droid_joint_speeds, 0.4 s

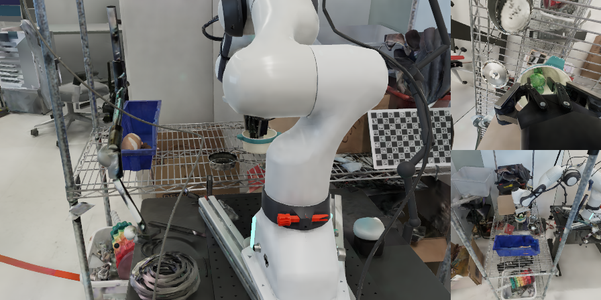R joints 4 60 -8 -73 6 125 66, 707 -34 32, -13 -4 -99, 93 34 -14, 48. Camera -600 164 568, 92 -6 -40, -7 -100 0

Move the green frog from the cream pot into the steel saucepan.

[-0.01, 0.02, 0.00, 0.02, 0.00, 0.00, 0.00, 0.41]
